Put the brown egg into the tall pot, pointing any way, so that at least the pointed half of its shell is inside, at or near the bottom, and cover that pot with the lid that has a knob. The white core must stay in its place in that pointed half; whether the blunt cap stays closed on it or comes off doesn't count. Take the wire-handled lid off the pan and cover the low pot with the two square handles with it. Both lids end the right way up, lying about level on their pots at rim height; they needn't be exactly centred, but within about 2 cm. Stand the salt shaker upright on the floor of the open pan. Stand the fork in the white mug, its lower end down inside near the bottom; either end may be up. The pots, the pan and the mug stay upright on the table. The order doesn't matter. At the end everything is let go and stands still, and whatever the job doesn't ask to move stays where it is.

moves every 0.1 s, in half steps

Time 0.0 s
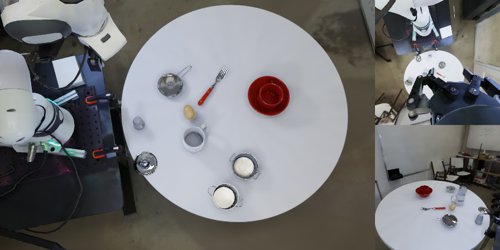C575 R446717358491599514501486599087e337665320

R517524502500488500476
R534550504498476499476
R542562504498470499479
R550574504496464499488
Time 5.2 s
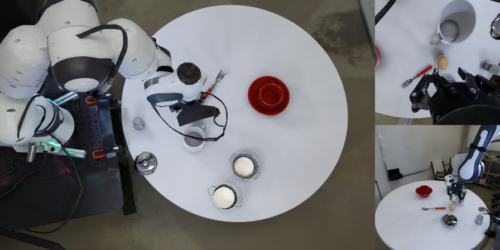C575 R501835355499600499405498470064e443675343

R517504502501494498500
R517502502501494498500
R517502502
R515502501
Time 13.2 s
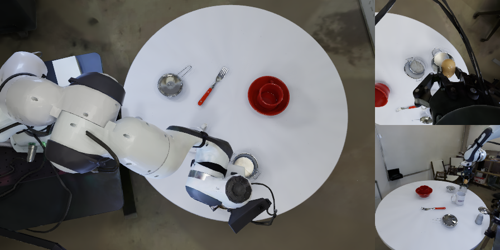C575 R534827271500600499420500440043e448688302

R505500505
R506498509
R506496509
R504496509
R504498509
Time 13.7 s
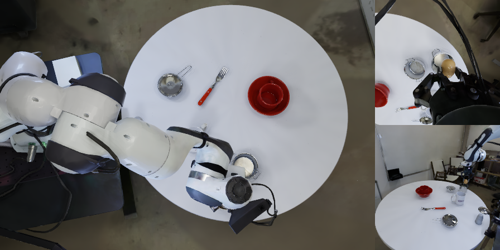C575 R535827271501600499420500440043e449688302

R502498510
R500500510
R500500508
R499500504
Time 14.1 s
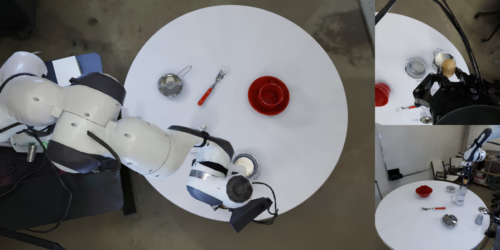C575 R535827272501600500420501440043e449688302

R496498501
hold
R497498497
R497500497
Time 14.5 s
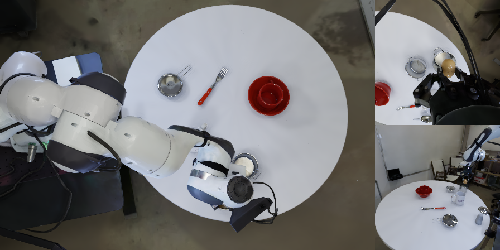C575 R535827272500600501420501440043e449688302

hold
hold
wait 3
R507528503
R513556503
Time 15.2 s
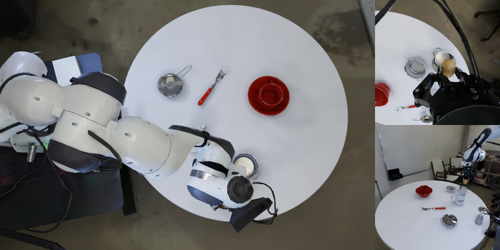C575 R535828272500600500420500440043e449689302

R515578505
R517592504
R518584500
R519574495497502495490
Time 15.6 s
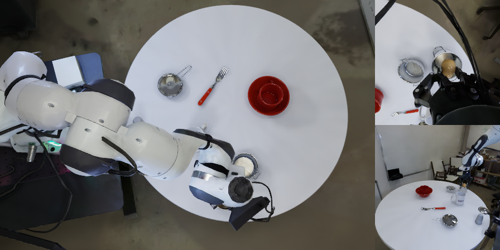C575 R535839274497600502421499439043e453696301

R519554493497502495490
R519540491497502495490
R519524491496502493490
R517516492496502493490
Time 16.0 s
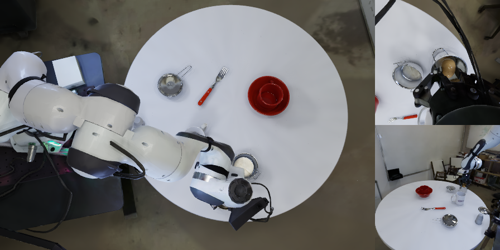C575 R535845274497600502421499439043e455701301

R515510494496502493490
R513506495497502495490
R513504495497502495490
R511504495497502495490
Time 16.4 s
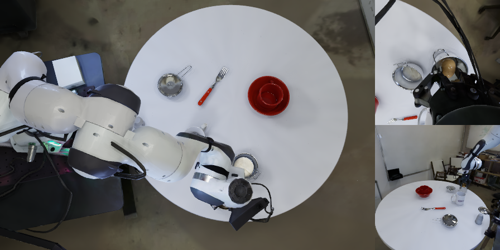C575 R536845274498600502421499439043e455702301

R511504495497502495514
R509506496497502495508
R505504497497502497508
hold
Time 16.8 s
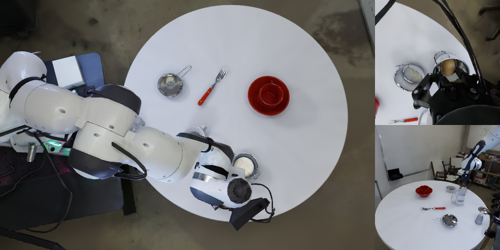C575 R537846273500600501420500440051e456703301

hold
hold
hold
hold
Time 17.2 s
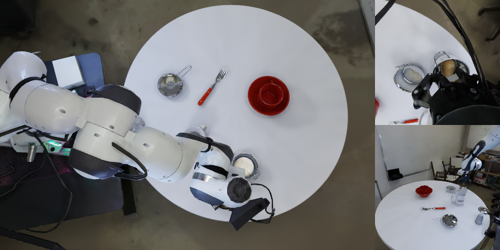C575 R537846273500600500420500440050e456703301

hold
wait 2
R493478504
R487456505
R472418513500500500489
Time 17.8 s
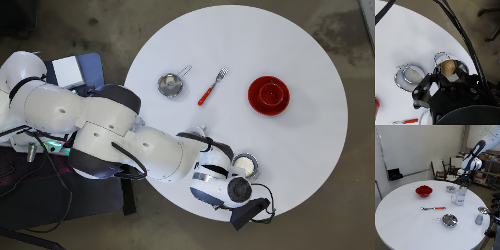C575 R538845273501600499420500440049e455701301

R455384519500500502489e446392505
R425394532502500501491e438382507
R401418544
R380446549505500505500
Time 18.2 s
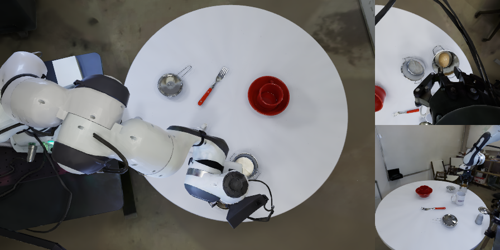C575 R532833275501600499420500440040e450690302

R397468543
R398478545
R398480545
R392482546
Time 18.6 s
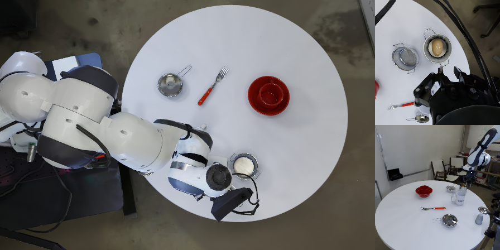C575 R520832280499600499420499440040e445682304

R408480538
R406478539
R404478539
R395478541
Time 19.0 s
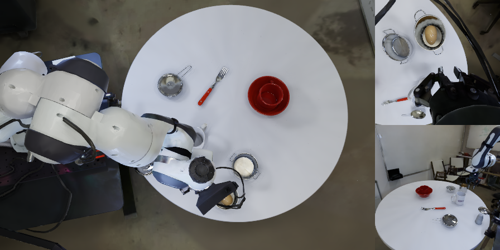C575 R508832285499600500420499440040e441677306

R409480534
R407480534
R404480535
R396480537
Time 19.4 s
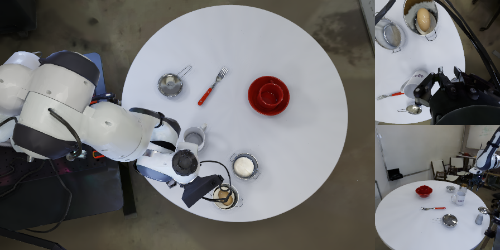C575 R497832291499600501420500440040e437673307

R410480530
R408480528
R406482528
R397484535
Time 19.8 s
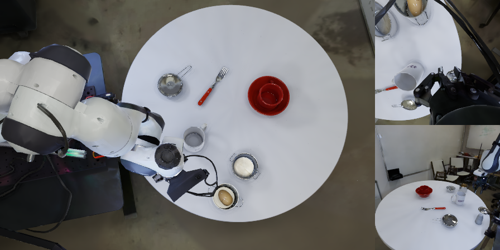C575 R486832295499600501420500440040e434669309

R412484529
R413492531
R413500531
R409508534
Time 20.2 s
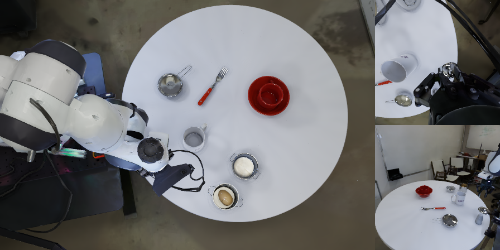C575 R474833299499600501420500440040e432667310

R421508531
R440518523
R457528516
R467534510
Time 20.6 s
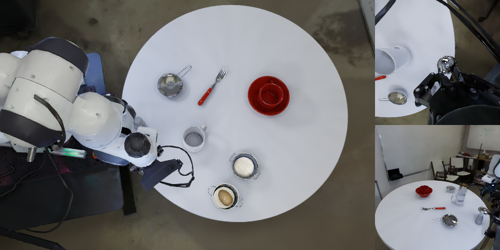C575 R466835303500600501420500440040e434668311

R473538508
R477536506
R481532505
R482528502
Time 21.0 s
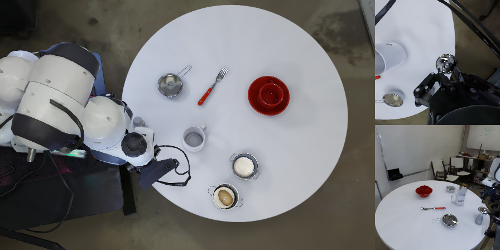C575 R463840304500600501420500440040e438672311

R486524501
R488524501
R488522501
R492518500
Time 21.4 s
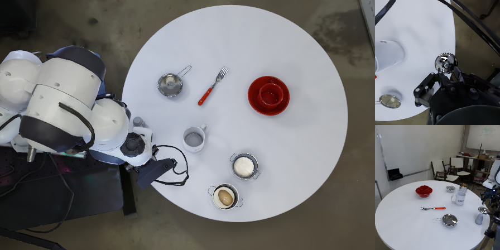C575 R462842305500600501420500440040e441674310

R495514497
R497508497
R499506496
R499504496
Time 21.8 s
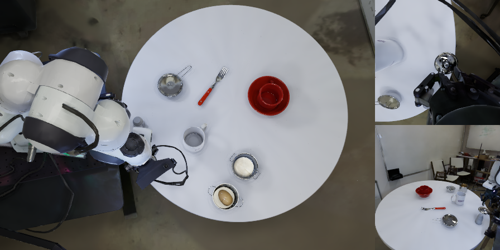C575 R461843305500600501420500440040e441675310

R499504496
R499504496
R500504498
hold
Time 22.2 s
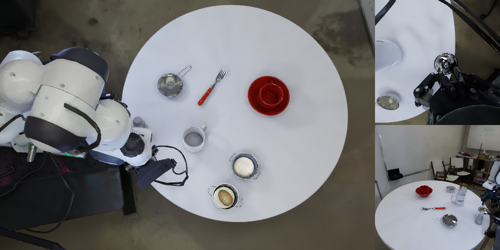C575 R461844305500600501420500440040e442676311

hold
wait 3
R500512500
R500524502
R500532502
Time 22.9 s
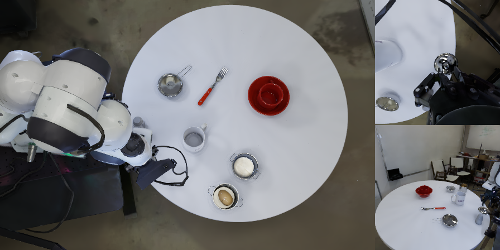C575 R461845305500600500420500440040e443677310

R500538502
R500534502
R500528500
R502520500
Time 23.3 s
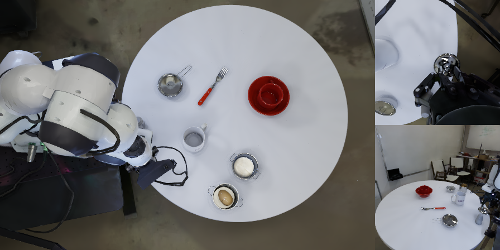C575 R461850305499600501420500440040e447681310

R502512500
R502506500500500498494
R502502500500500498494
R500502500500500500490
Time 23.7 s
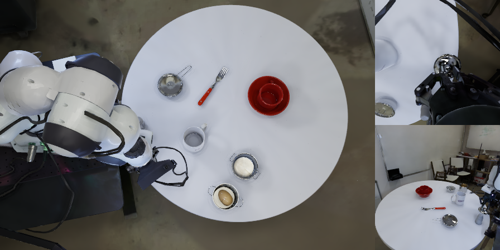C575 R462851305500600500420500440033e448683310

R500500500500500500494
R500500500500500500468
R500500500500500500472
R500500500500500500475
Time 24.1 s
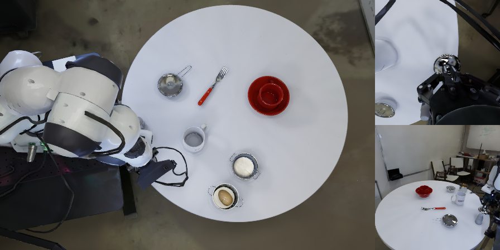C575 R461851305500600500420500440017e448683310

R500500500500498500483
R500500500500498500483
R500500500500498500483
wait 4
R494480501500502500490
R488460503
R488414503500516500490
R488370503500528500490
R500336500500540502490
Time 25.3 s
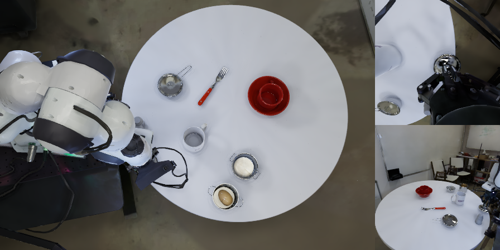C575 R463844304501600499416500445017e442676311

R512316499503546503490
R507354503503534503490
R528374487502536501490
R545394473502540501490
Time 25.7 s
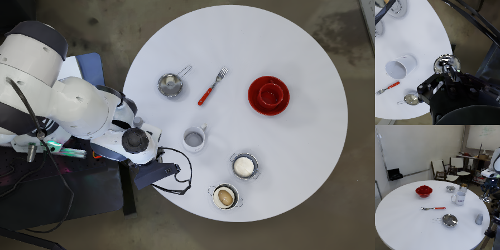C575 R469824302502600499408501461017e424660316

R564424466503540503490
R578446463503538503490
R583466462503536505490
R559482472503528505490
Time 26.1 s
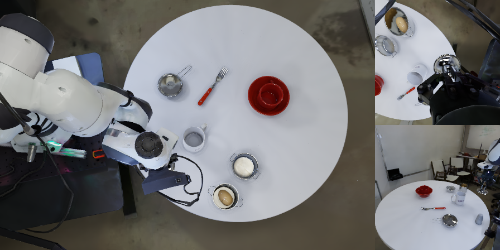C575 R481816297503600499403502476017e420658318

R561494471503526505490
R564502468503528505490
R575506462504530507490
R560506467504526507490
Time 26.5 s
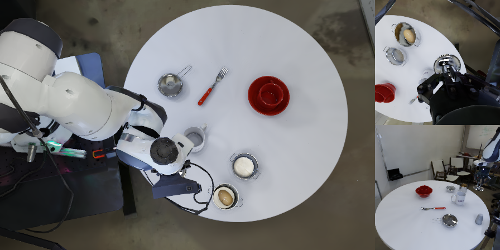C575 R491815293503600499401503488017e423660316

R565506464502526508490
R569506463501528506490
R581504460501532506490e543534475
R564502468503526505490e534528480
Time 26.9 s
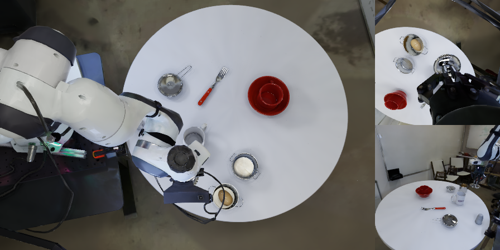C575 R500815289503600499400503498017e428663315

R568504465503526505490
R571504463503526505490
R581502458503530505490
R563502464503526505490
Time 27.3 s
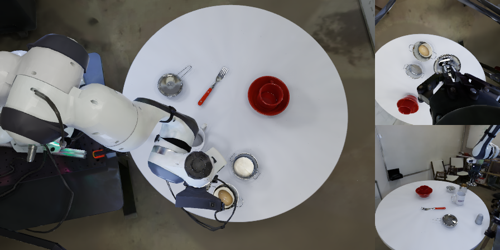C575 R512815284503600499401503510017e434668313

R566502460504528507490
R570504459504530507490
R576502457501530506490
R567502461501526506490
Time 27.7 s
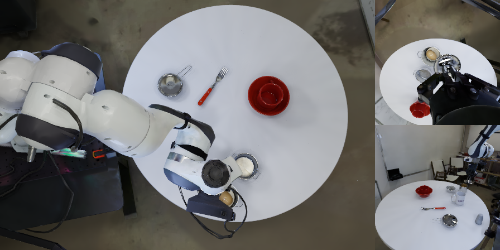C575 R523816280502600499402503522017e440673311

R558508468501524506490
R549512472501522506490
R543512473501520506490
R535512475501518506490
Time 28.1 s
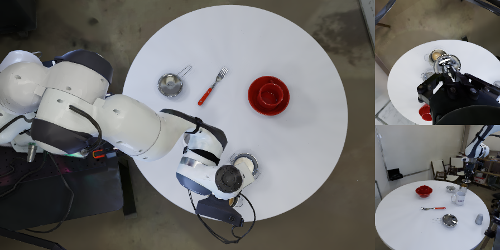C575 R529817277502600499404503529017e444678310

R529508477501516506490
R522506478501514506490
R518502481501514506490
R516500482503512505490
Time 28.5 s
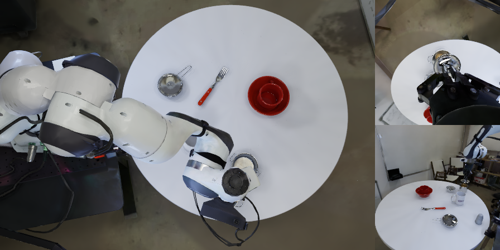C575 R534820275502600499406502534017e447682309

R514500482503512505490
R514498482501512506490
R508498484501510506490
R503496487501508506490
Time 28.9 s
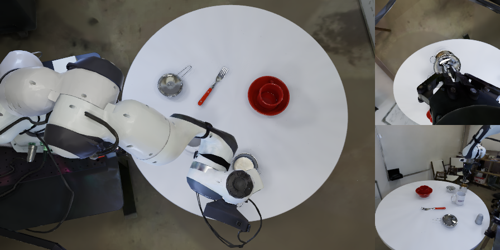C575 R537820274502600499407502536017e448684309

R499494488501508506490
R495494489501508506490
R495492489501508506490
R496492491501506504490
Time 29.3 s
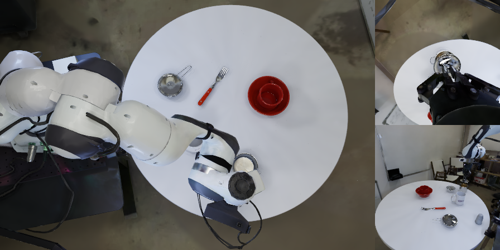C575 R536820273500600500408501538017e449684309

R499494494
hold
hold
hold
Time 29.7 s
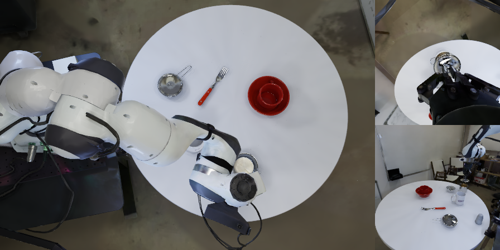C575 R536820273500600500408500539017e449685309

hold
R502510500
R506516499
R506540499
R506560501
R508568500
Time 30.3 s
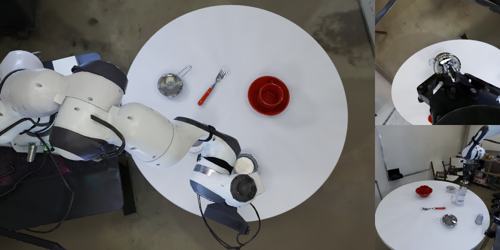C575 R536824273498600501408498539017e450687308

R512566497
R516554496499498494490
R516540496499498494490
R516524496498498492490
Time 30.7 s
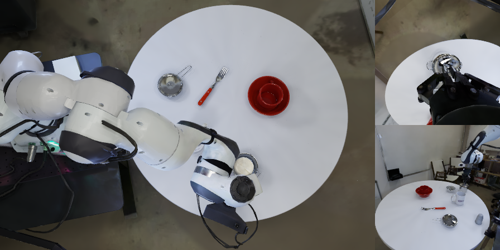C575 R535832273497600501408497539017e453692308

R516514496498498492490
R516506496498498492490
R514504497498498492490
R514502497499498494490
R512502499499498494490
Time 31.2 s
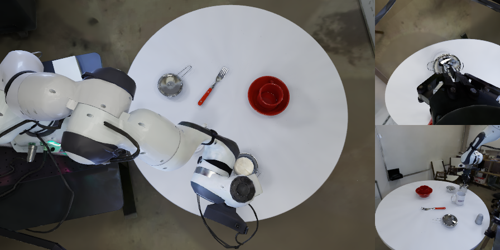C575 R536833273497600500408497539017e454693307

R512502499499498494517
R510504500499500494517
R508504500501500494517
R504504501501500496510
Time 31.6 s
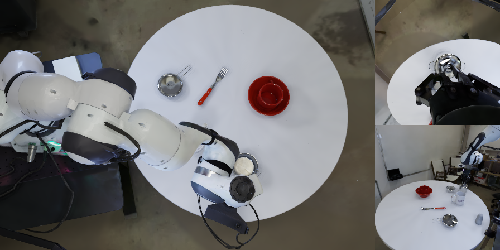C575 R537834273499600499408499539033e454694307

hold
hold
hold
R496498499
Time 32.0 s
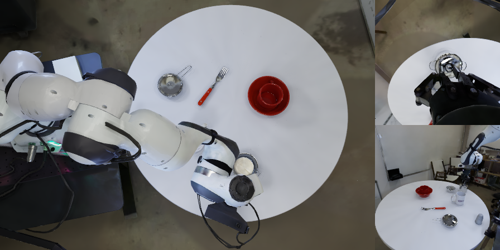C575 R538834273500600500408500539034e454694307

R496498499
R496498499
R496498501
R496498501
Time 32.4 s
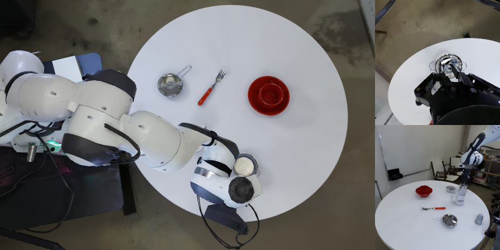C575 R537834273500600500408500540034e454694307

R491478506
R483458508
R473448535500506500500
R461444559500512500500
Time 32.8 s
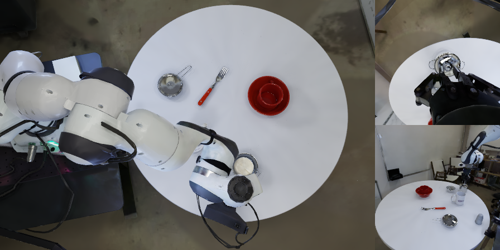C575 R537831274501600501408500540034e453691308

R452448581499516502500
R446460595499520502500
R443470598497522503500
R440478594496522501500
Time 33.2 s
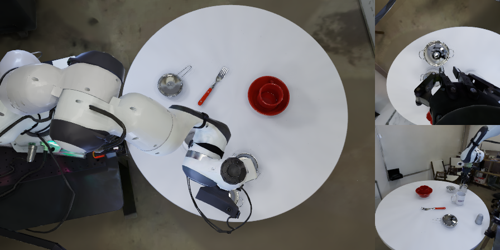C575 R532827288500600502411500546034e449684313

R450482565496518501500
R449482563496520501500
R451482563496520501500
R448484574496522501500
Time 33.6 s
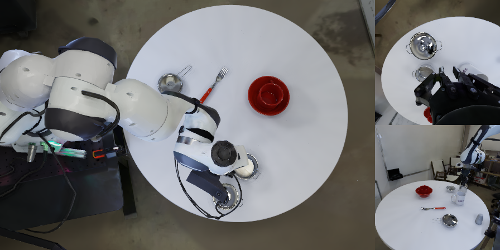C575 R526827299501600502415499552034e447679318

R457484560496518501500
R458484564496518501500
R456484564496520501500
R452484573496522501500
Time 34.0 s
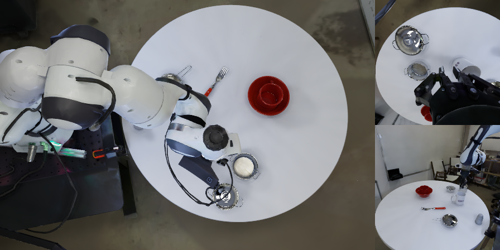C575 R520827309500600502419499558034e445676323

R461484559496518501500
R459484563496520501500
R458484565496520501500
R454486573496522501500
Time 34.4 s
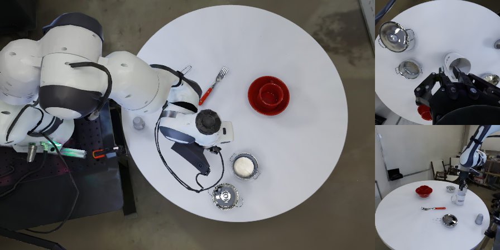C575 R515827320500600502423499564034e443673328

R462486558496518501500
R461486561496518501500
R460484565496520501500
R456486574496522499500
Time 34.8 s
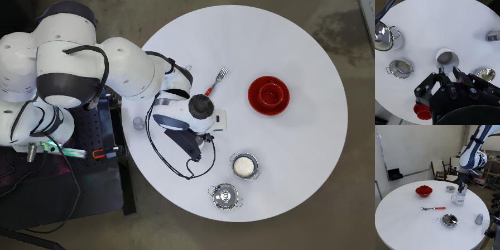C575 R510827330499600502428498569034e441671334

R465486560496518499500
R461486563496518499500
R462486565496520499500
R457486572498522500500
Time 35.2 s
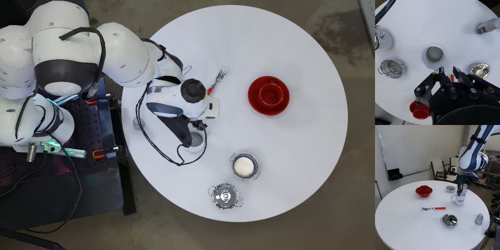C575 R505827341500600501433499574034e438669339

R466486557498518500500e473482527
R465486562498520499500
R464486566498520499500
R457488578498522499500
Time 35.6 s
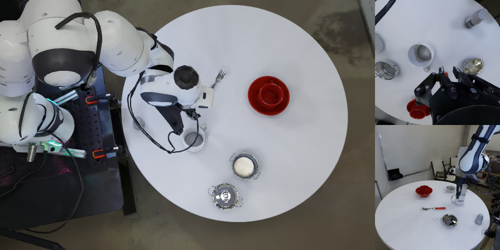C575 R500826351500600501439499579034e436668344

R464488564498516499500
R463490568498518500500
R463490568498520500500
R461490577498522500500
